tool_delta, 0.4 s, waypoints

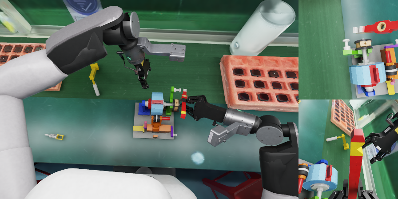R 123 534 173, -84 33 43, 9 -69 71, 14. L -6 563 292, 24 97 -1, -13 2 -99, 70. Camera 841, 0 94 33, 100 0 0

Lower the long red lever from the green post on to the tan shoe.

R467460516502499499486 L500500500500500500499
